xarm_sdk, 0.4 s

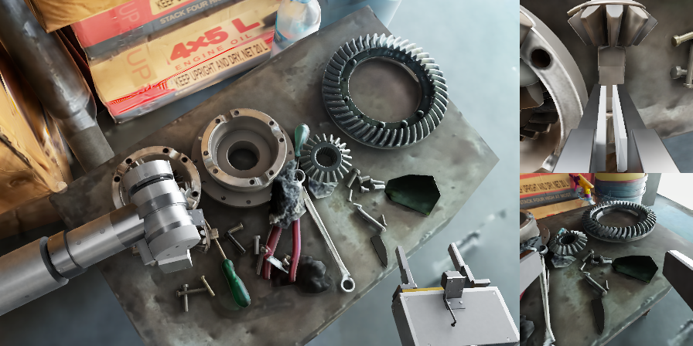R 366 -408 179, 93 1 -37, 0 -100 -3, 80. L 441 -5 87, 0 0 -100, -98 -18 0, 4. Camera 246 -88 938, 33 -8 -94, -7 -100 6
right.set_servo_cartesian([366.4, -408.0, 179.4, -174.6, -68.3, -4.9])
right.set_gripper_position(850)
left.set_servo_cartesian([441.2, -4.6, 87.2, -179.8, 0.0, -79.8])
left.set_gripper_position(43)

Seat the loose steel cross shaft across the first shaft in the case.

right.set_servo_cartesian([366.4, -407.9, 179.7, -174.6, -68.3, -4.8])
right.set_gripper_position(843)
left.set_servo_cartesian([440.5, -4.0, 78.3, -179.9, 0.1, -80.0])
left.set_gripper_position(40)
